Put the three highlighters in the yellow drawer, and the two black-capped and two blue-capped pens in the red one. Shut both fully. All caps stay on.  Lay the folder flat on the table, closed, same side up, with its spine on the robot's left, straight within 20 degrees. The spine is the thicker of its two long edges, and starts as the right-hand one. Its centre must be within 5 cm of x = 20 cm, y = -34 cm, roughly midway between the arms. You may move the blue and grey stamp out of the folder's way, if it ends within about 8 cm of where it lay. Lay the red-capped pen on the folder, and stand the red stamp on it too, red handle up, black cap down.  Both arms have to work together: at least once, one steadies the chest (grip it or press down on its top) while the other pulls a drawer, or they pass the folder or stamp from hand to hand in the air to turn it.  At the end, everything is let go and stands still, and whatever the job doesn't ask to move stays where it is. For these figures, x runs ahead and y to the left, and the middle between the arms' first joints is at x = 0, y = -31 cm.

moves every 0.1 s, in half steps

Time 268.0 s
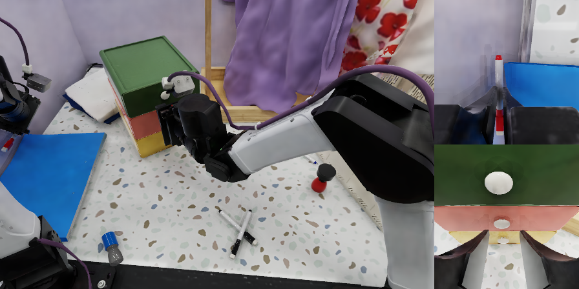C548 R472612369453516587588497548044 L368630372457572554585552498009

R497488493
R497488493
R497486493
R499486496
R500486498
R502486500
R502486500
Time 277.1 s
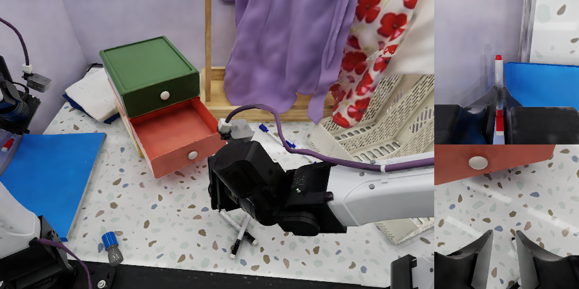C548 R501619326464554576593512536033 L368630372457572554585552498009

R591546440411568485500
R595544438414576482500
R588544441421578477500
R584550444428578472500
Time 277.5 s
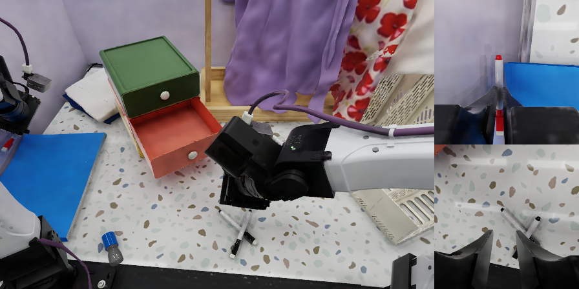C548 R510622319488583555598518495033 L368630372457572554585552498009

R574548455440570471500
R563540465450560472500
R549526477466544477500
R535516484477532481500
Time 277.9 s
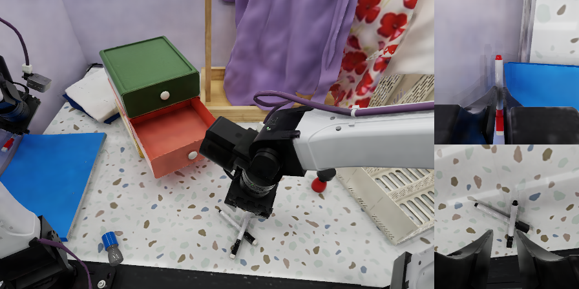C548 R516627315506593537595506469033 L368630372457572554585552498009

R527510489486520485500
R521506494490512486500
R519504495492508486500
R517504497494506487500
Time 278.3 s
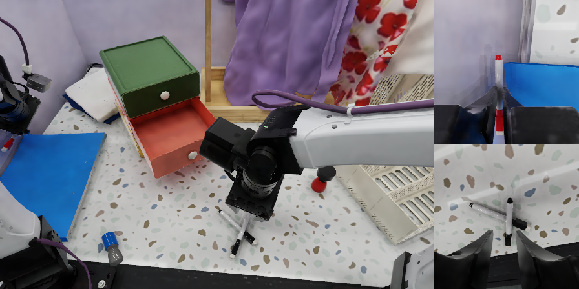C548 R517627314509594533593504463033 L368630372457572554585552498009

R516504499494506489500
R516506499496504489500
R514504499498502491500
R510500500
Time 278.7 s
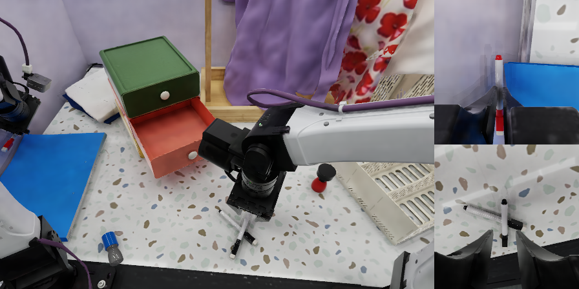C548 R518628314514594530592499461033 L368630372457572554585552498009

R504498503
R501498504
R501500504
hold
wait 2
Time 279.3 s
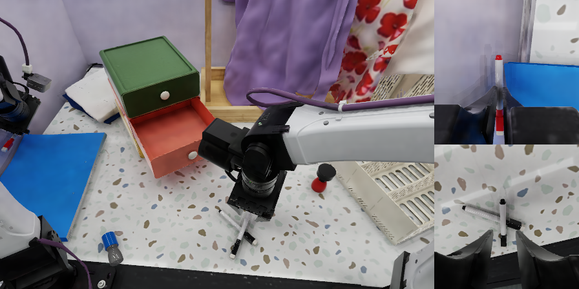C548 R519628314515594530592498461033 L368630372457572554585552498009

hold
hold
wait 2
R489506506501500504500
R481510513504500509500
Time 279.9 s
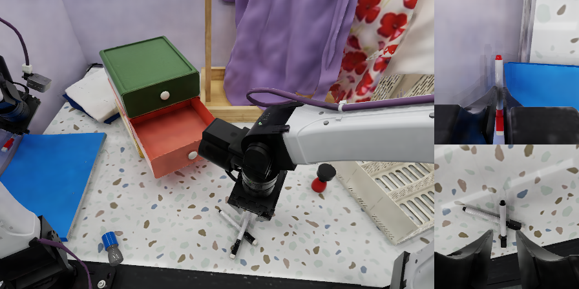C548 R518628314515594531592499460033 L368630372457572554585552498009

R485534515503502507500
R493554515501504504500
R505572507496504497500
R514576503495504495500
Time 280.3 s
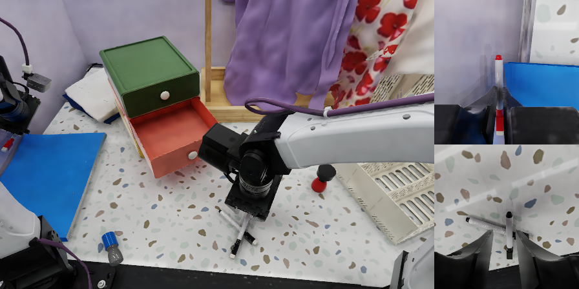C548 R518634317515594532591500458033 L368630372457572554585552498009

R510560500
R509546498496500499500
R505530495
R503520494
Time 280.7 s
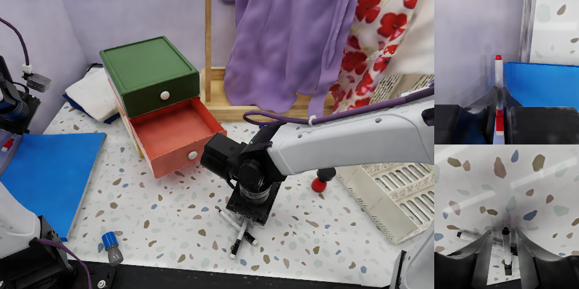C548 R518640318516594531590499457033 L368630372457572554585552498009

R504516491
R506514489
R508514489
R508512487494498497500
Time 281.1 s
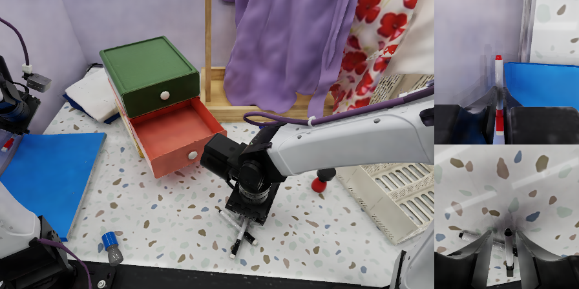C548 R518640318515594532590500457033 L368630372457572554585552498009

R508512487495498495500
R508512487494498497500
R508510489494498497468
R508510489496498497468
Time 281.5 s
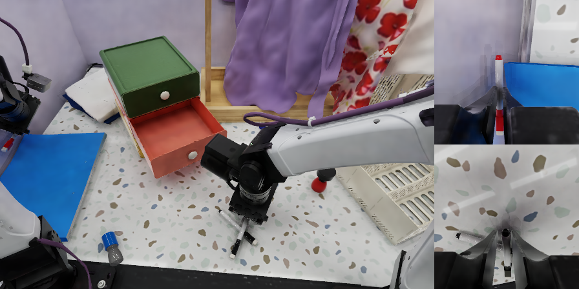C548 R519641318515594531591499458022 L368630372457572554585552498009

R504510491496500497480
R501510494498500500493
R501510494498500500493
R501510494498500500493
R501510494
R501510494
R501510494
R501510494
R501510494
R501510494
R501510494
R501510494
R513502484495502495493
R525492474490502490493
R528464471490502488493
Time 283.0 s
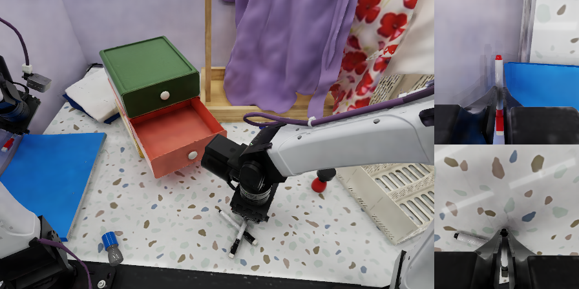C548 R520641317517594530591497458008 L368630372457572554585552498009

R528436469490500486493
R511392486495502493493
R479350512505502505493
R451324544515504515493
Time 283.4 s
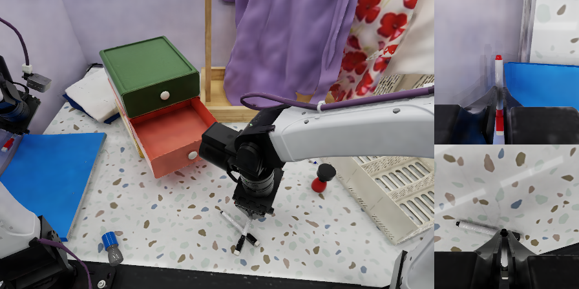C548 R520629317520594528590493458008 L368630372457572554585552498009

R447320557519506518493
R448334570519510516493
R451350576520510514493
R445374589522512514493
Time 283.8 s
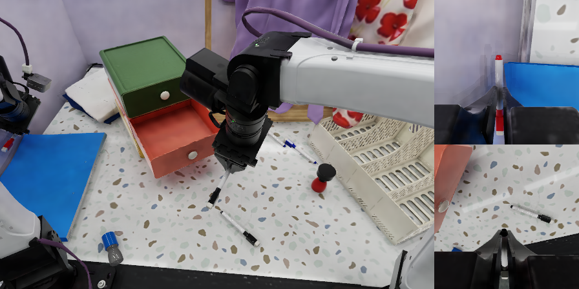C548 R507604329508592539589511456008 L368630372457572554585552498009

R437394598522514514493
R431416599523514517493
R428426603527514519493
R429450599527514521493
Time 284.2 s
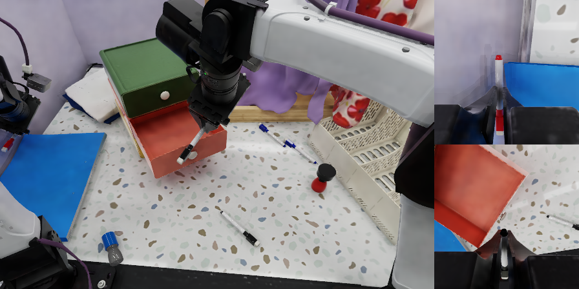C548 R494593345502588548585523453008 L368630372457572554585552498009

R426462600528512524493
R427490596526512523493
R427506594526510525493
R443538577521508520493
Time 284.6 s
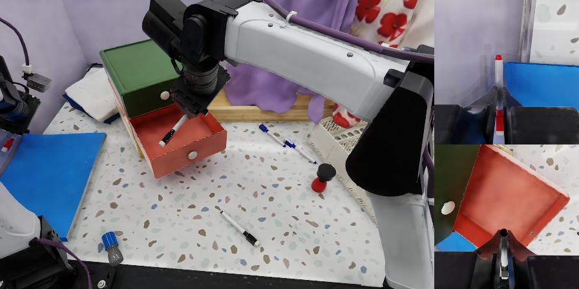C548 R485597357499584555582532453008 L368630372457572554585552498009

R455558565517506515493
R473572548511506508493
R479578539507504505493
R482562531507504505493
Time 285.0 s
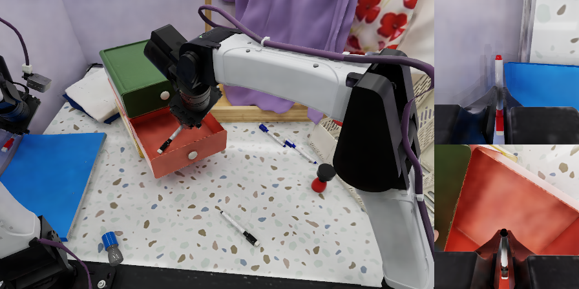C548 R483611362499583555581533451008 L368630372457572554585552498009

R487544526507504505493
R488518522507502505493
R488502520509502506493
R491494517507502505493
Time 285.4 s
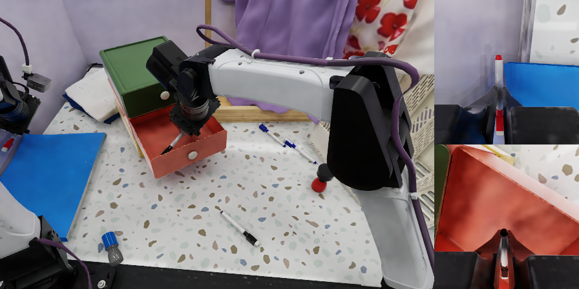C548 R482617363499583556580533451008 L368630372457572554585552498009

R493494513506502503493
R494490511506502503493
R496490511506502503493
R496488511506502503515
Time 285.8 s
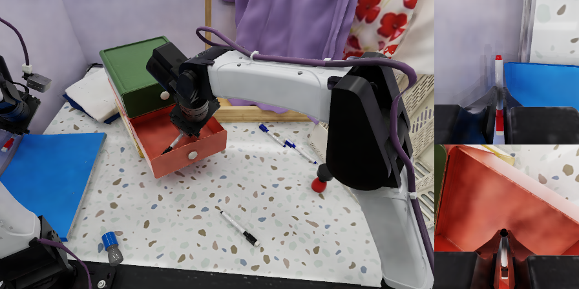C548 R482617363500583556581533451008 L368630372457572554585552498009

R496486511506502503515
R496488509506502503514
R496488509
R497488507
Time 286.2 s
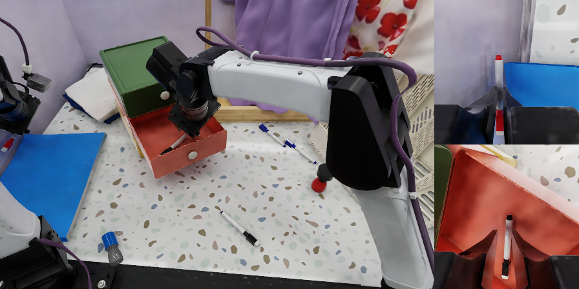C548 R482617364499582557580534451022 L368630372457572554585552498009

R497490504
R498492502
R505488493498500498500
R517486483495500495500
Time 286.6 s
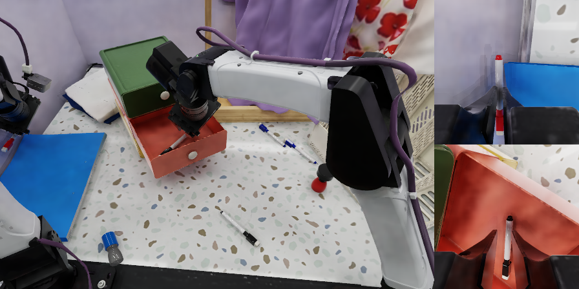C548 R482617365500582557580535451022 L368630372457572554585552498009

R526462472493500493500
R531438463492500490500
R525394464497496495500
R514358466504494503500
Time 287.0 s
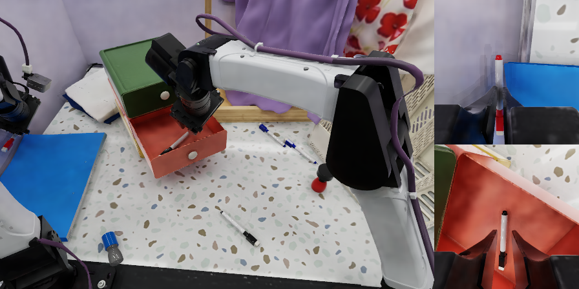C548 R484611363503583555581530450022 L368630372457572554585552498009

R514360460505486505500
R519372453506480503500
R533410435503468496500
R539440422498456489500
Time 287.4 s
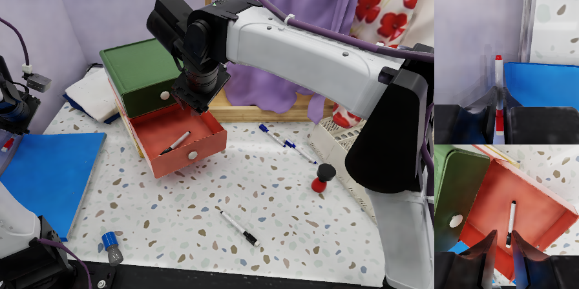C548 R486596361498581558582534455022 L368630372457572554585552498009

R549474401495440481500
R551494390494426477500
R556516372495408475510
R558526362497396473510
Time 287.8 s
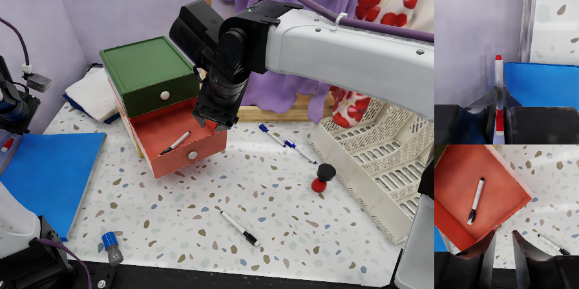C548 R499597345493584554597519482028 L368630372457572554585552498009

R550544365500386476507
R536556372504382478500
R522588384504384480500
R514612393502388480500
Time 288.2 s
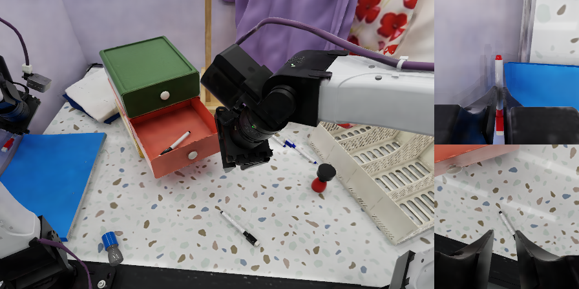C548 R510609326481587546595504531032 L368630372457572554585552498009

R509618410499404482500
R504612423497418485500
R494576446497440493500
R489550461496456499500
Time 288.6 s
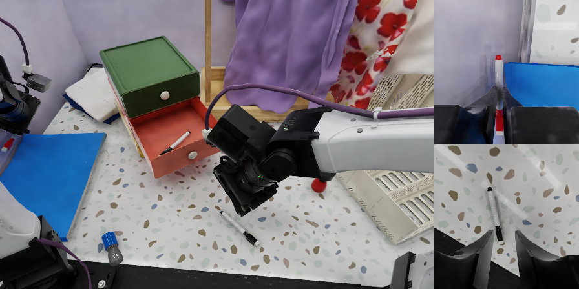C548 R514625316478590536579494562032 L368630372457572554585552498009

R485524473495472503500
R488516477495482503500
R492516476493486503500
R497516475492488500500
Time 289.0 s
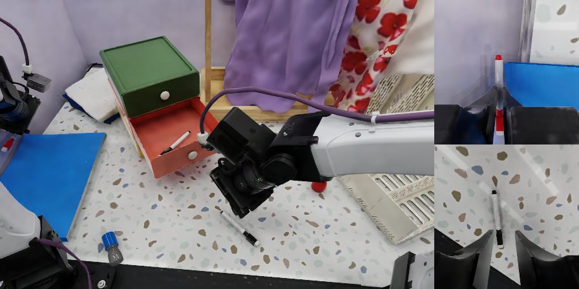C548 R513626317474589537575494566032 L368630372457572554585552498009

R499518473492488500500
R499516473492490500500
R499514475492492500500
R497506485494494501500
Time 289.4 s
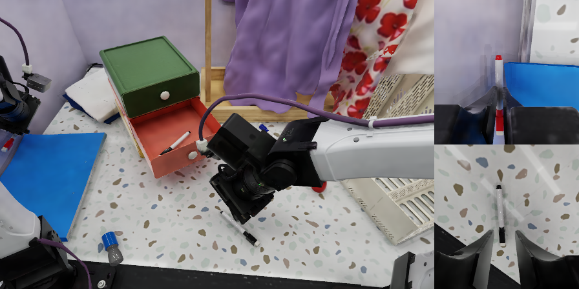C548 R513628314473591533572496569032 L368630372457572554585552498009

R497502493
hold
hold
hold
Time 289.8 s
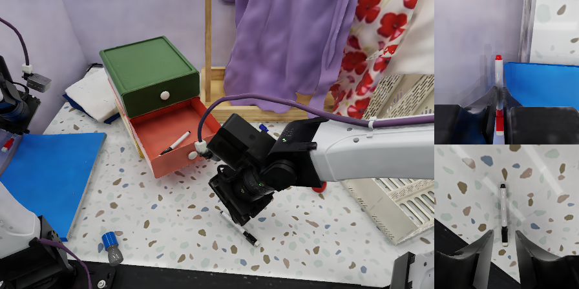C548 R512628313472591531571498570032 L368630372457572554585552498009

hold
R490502508504500503500
R479504514507500507500
R479526512507498507500
R484550507504496503500
R494564501
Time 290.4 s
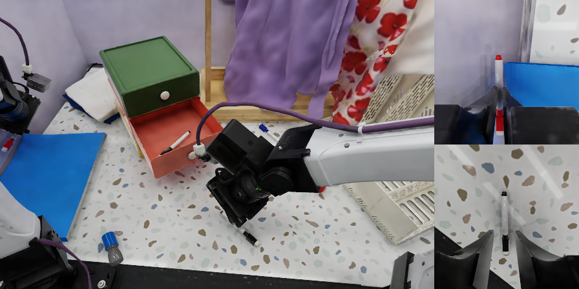C548 R511632314470590532571498571032 L368630372457572554585552498009

R494564499500496498500
R494548499500496500500
R491534502502498500500
R491518502
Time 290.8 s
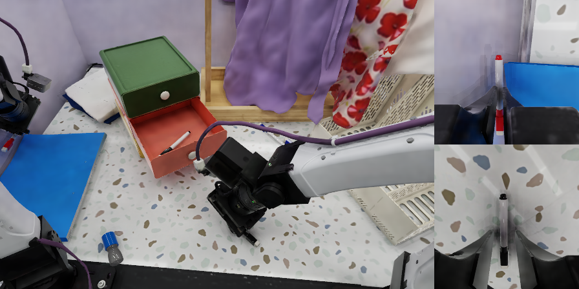C548 R512641313472591531570497572032 L368630372457572554585552498009

R493512503
R496510501
R500510500
R502510498
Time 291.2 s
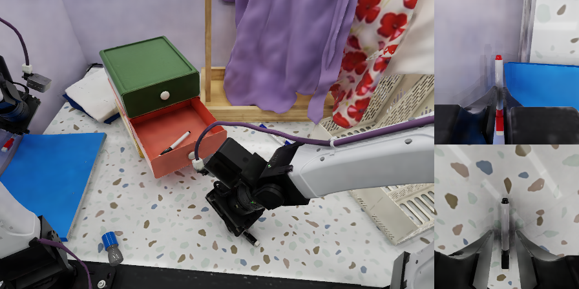C548 R511641314471590532570497572032 L368630372457572554585552498009

R502510498
R504510499
R505510497
R505510497498500498469
R505510497498500498469
